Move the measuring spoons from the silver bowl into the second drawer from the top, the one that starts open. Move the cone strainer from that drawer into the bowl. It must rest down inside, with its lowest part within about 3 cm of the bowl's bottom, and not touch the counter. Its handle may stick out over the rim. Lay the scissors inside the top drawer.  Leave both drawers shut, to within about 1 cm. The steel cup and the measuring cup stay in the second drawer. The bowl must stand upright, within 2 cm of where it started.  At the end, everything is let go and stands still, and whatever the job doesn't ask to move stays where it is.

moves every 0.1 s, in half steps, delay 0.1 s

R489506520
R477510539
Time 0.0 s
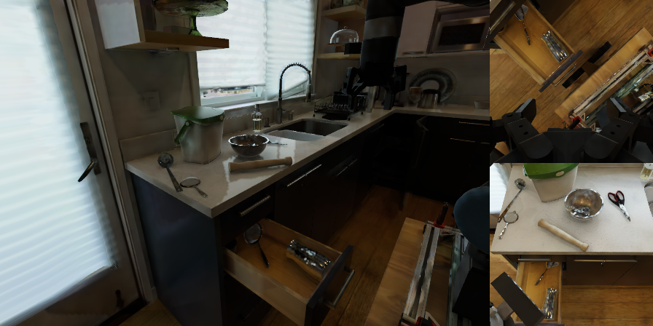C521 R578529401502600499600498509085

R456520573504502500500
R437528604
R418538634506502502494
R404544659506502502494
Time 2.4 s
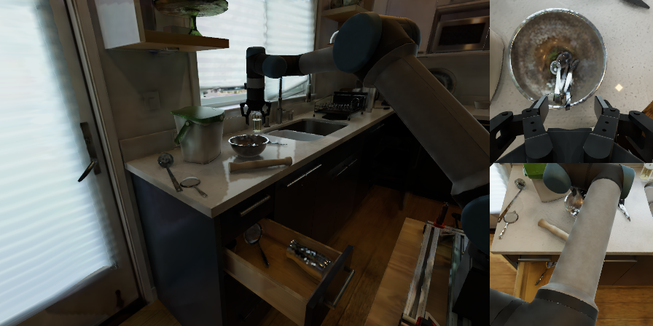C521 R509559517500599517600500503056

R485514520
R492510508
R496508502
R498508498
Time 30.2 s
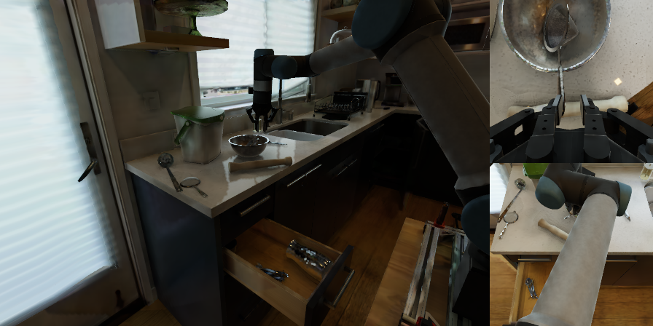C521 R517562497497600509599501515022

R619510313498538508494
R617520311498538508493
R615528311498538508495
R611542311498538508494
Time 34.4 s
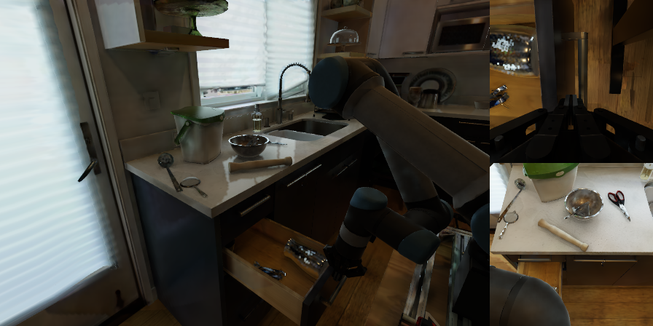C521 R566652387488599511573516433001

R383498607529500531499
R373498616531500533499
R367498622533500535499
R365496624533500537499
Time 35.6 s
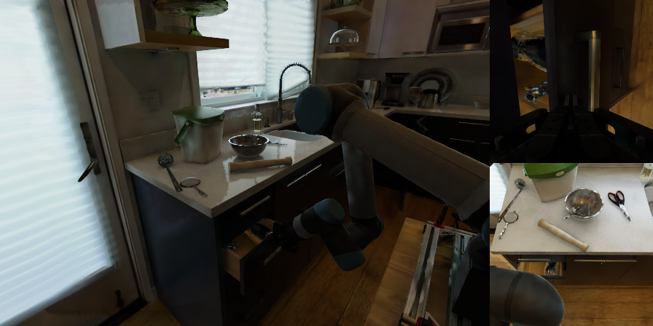C521 R521653429450573546554568451001

R414498578521500523499
R434498560514500516499
R449498545508500510499
R459498537504500504499
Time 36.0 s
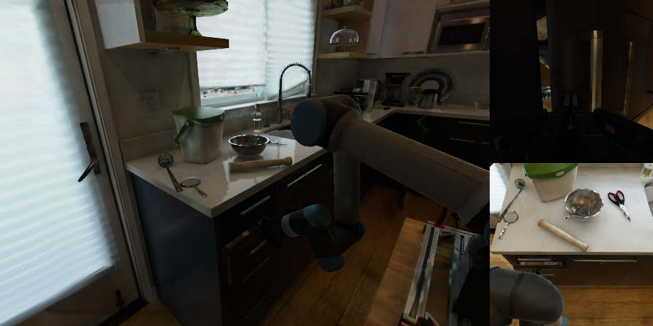C521 R510653439443563552547577457001

R463498533
R473498523
R482498516
R488498510
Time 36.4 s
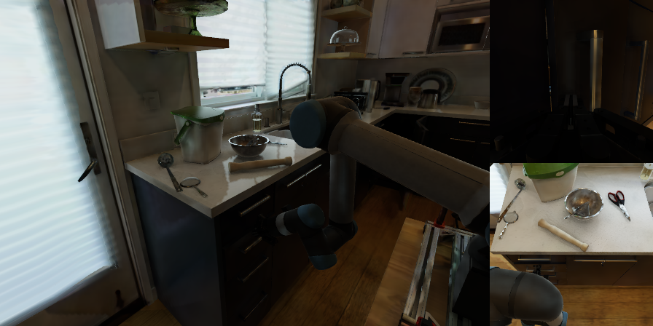C521 R506653443442562553546578458001

R492496508
R494496506
R496496504
R496496504
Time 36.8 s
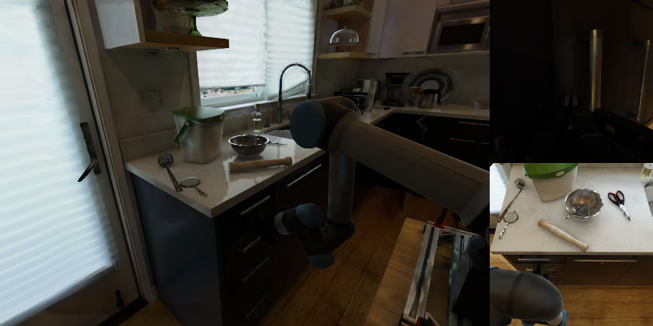C521 R505653444442562553546578458001

R498496502
R498496502
R498496502
hold
hold
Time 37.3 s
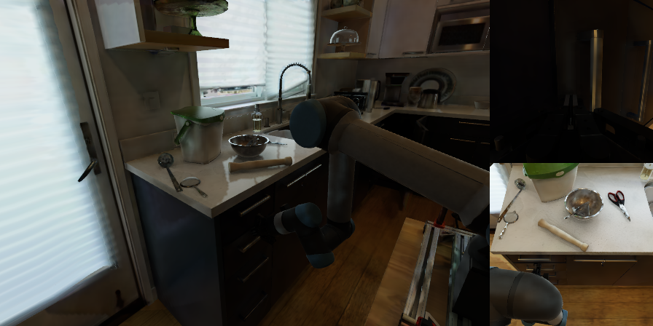C521 R504653444442562553546578458001

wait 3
R516496488
R529492475
R547476457
R562460444
R562418444502500504514
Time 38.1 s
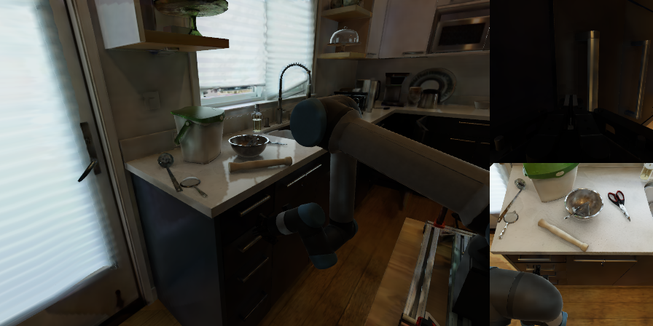C521 R506651442442562553546579458001

R559382448504500506509
R541348465508500510522
R525324479510500512522
R506332498510500512523
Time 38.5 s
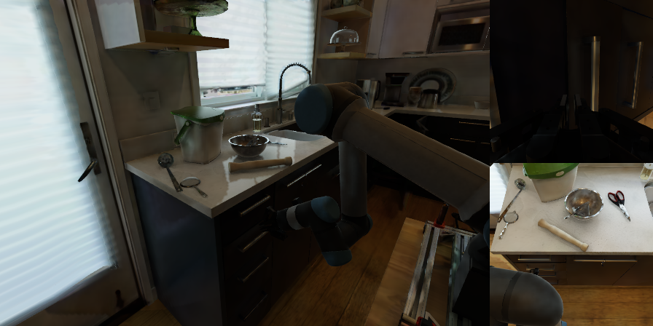C521 R513641436441560554544580460009

R490346512510500512520
R477400527508500508514
R467452535504500504509
R465490537
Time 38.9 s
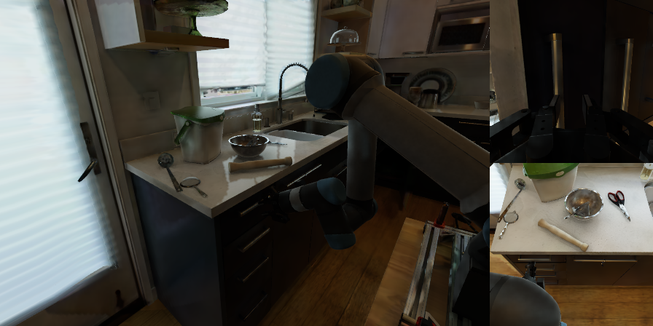C521 R512620437438554557540584464030

R463514535
R473518525
R482518514
R492516506
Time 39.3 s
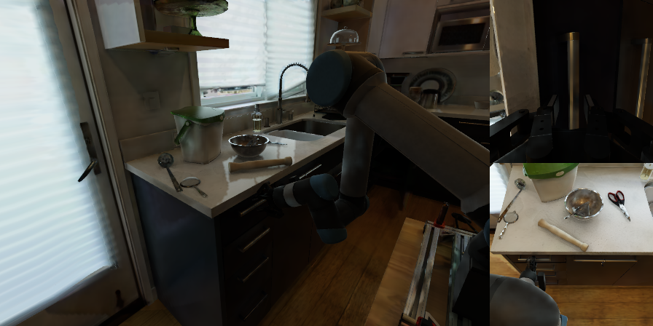C521 R508618441437552557539585465032

R498514502
R500512498
R502508498
R502504498
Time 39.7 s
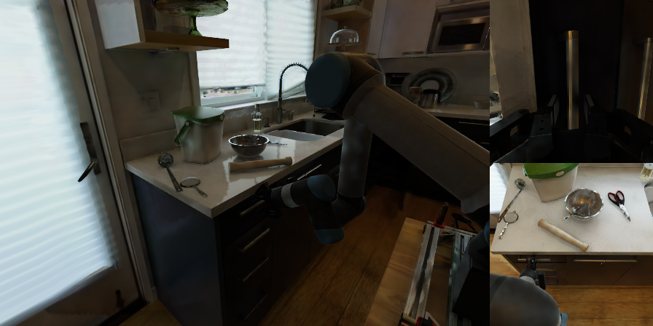C521 R507620442437553557539585465032

hold
hold
hold
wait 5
R500496502
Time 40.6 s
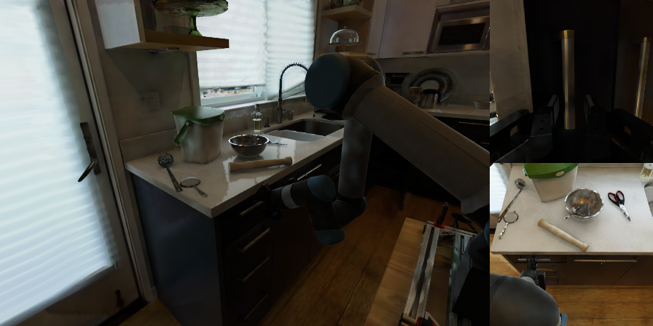C521 R507621442438554557540584464032

hold
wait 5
R500500500500500500469
R500500500500500500469
R500500500500500500469
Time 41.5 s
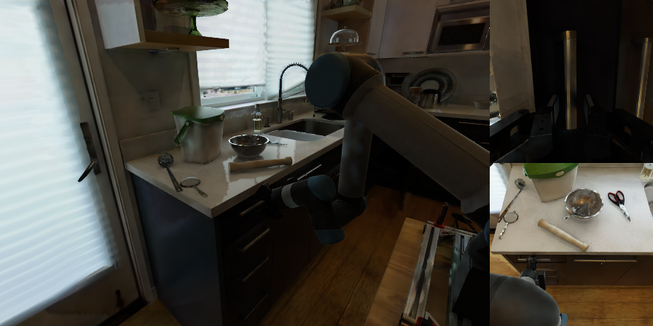C521 R507620442437553557540585464032

hold
R500500498500500500479
R500502498500500500487
R500502498500500500487
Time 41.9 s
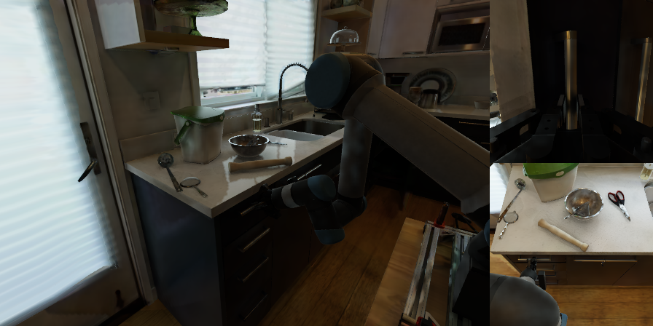C521 R507620442437553557539585464014

R500502500500500500487
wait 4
R510502490
R521502481498500498490
R539502465494500494490
R555502450490500488490
R574502430484500482490
R592504415479500479490
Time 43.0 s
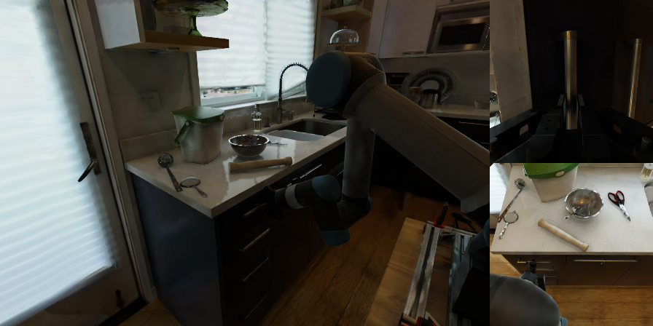C521 R510620439438554557540584464014

R605504403475500475490
R615504395473500471490
R621504389471500469490
R625506384471500469490
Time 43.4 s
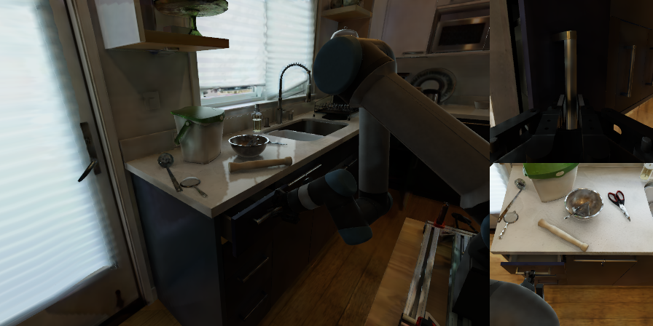C521 R522620428444565551548576456014

R627506382471500469490
R627506382469500469490
R625506384471500469490
R621508387471500469490
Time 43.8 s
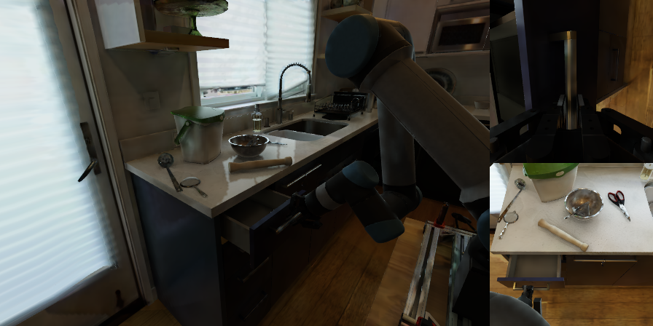C521 R535620416452575544556566449013

R605508401473500473490
R592508415477500477490
R564506440484500482490
R543506459488500488490
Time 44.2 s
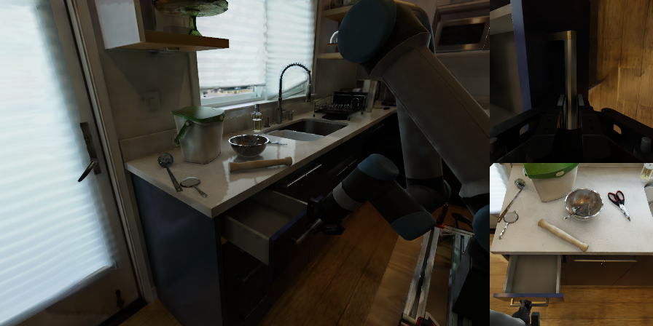C521 R548620404461585536563553443013

R525506475492500492490
R516506484494500496490
R510506490
R506506492
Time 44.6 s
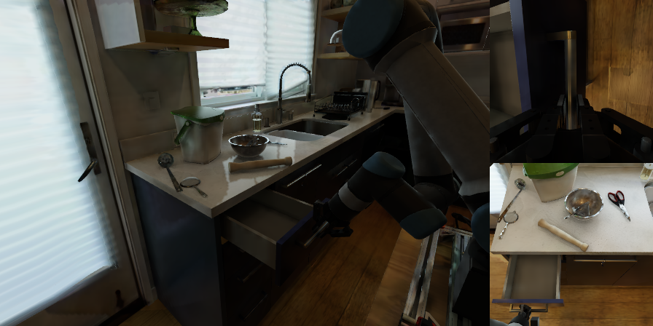C521 R553620400464587533565549441013

R506506494
R504506494
R504506494
R504506494
R504506494
R504506494
R504506494
R504506494
R504506494
R504506494
R504506494498500498517
R504506494498500498517
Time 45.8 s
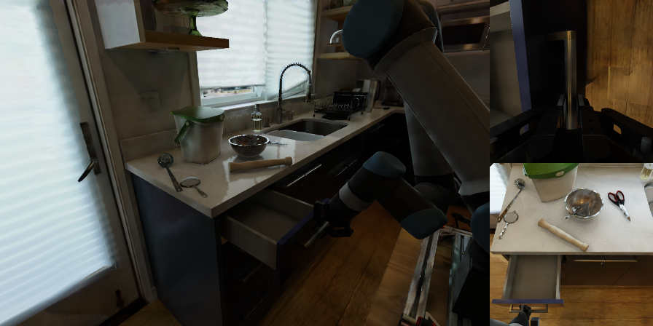C521 R553620400464588533565548441013

R504506494498500498517
R504506494498500498517
R504506494498500498514
R504504494
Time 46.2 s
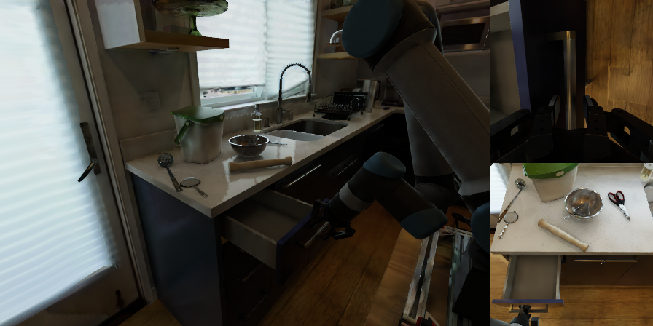C521 R553620400464588533565548441030

R504504496
R502502496
hold
hold
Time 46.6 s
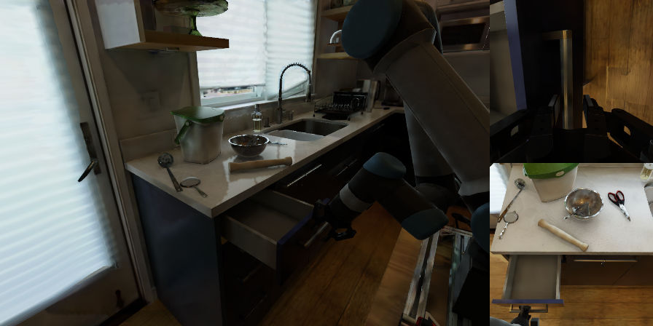C521 R554621399465588532565547441030

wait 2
R506478496
R512460490
R518420486
R523388481502496500500
R520348493512476494500
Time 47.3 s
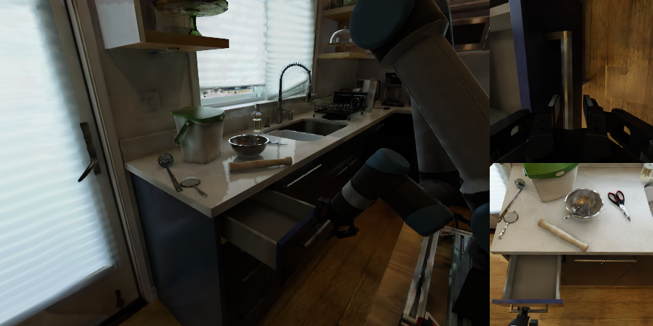C521 R554618398465588532566547441030

R514318506520458487500
R509306536529436481500
R504300560537420475500
R505326606539414475500
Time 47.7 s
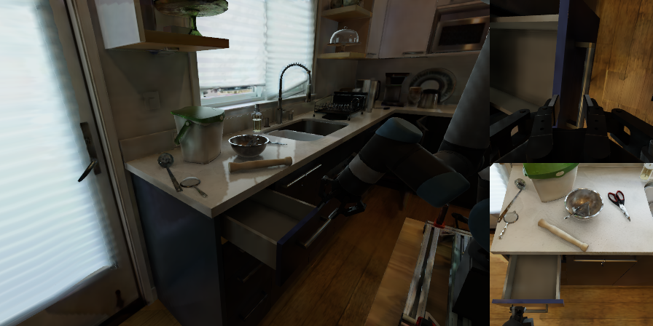C521 R556597399465588532576547455030

R504352644539414475500
R507388680535420477500
R510418704533428479500
R512446720529436481500
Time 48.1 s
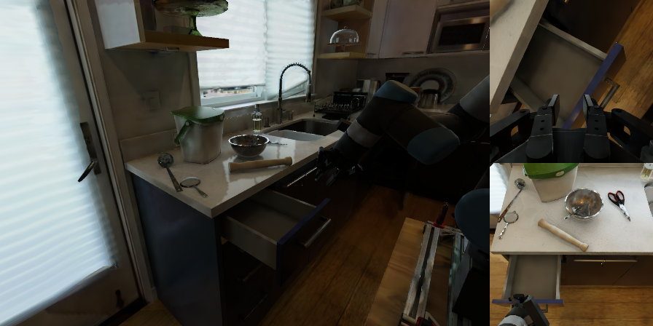C521 R556579414462587532590542492030

R514464728528440483500
R516478732528444483506
R516484732526446485506
R516488734526448485507
